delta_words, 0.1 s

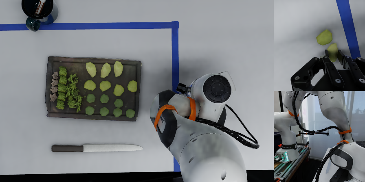R 195 1104 60, 0 100 1, -93 0 37, 29. Camera 1117, 0 100 7, 100 0 0

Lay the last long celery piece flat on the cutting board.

R left 25 up 33 away 9 tipnear 1 ccw 1 close 29
